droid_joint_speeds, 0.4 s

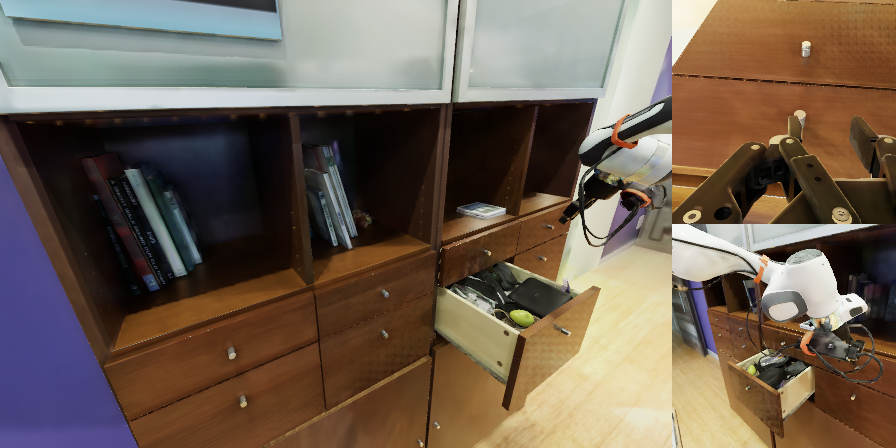R joints -5 10 -29 -111 30 142 -62, 603 -349 -21, 49 -3 -87, -14 98 -11, 42. Camera 55 626 309, 89 -29 -34, -33 -94 -6

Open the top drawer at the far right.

[0.01, -0.01, -0.01, -0.01, -0.01, 0.00, 0.01, 0.52]
